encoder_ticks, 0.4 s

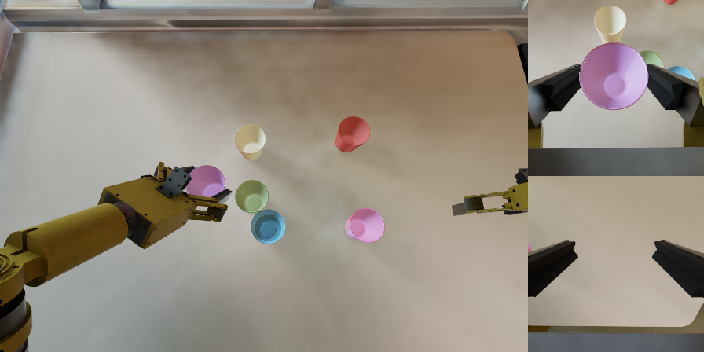R joints -48 41 85 -101 58 136 29, 423 -457 107, -1 -1 -100, 2 -100 1, 91. L joints 8 76 -14 -107 -58 95 -69, 466 105 166, 41 -27 -87, -54 -84 0, 73. Camera 334 -10 703, 26 1 -96, 1 -100 -1
1504,2518,3015,904,2703,3592,2378,91,2142,2908,1885,826,1389,3132,1268,73

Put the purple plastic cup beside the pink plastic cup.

1504,2518,3015,904,2703,3592,2378,91,2078,2997,1873,888,1346,3160,1244,63
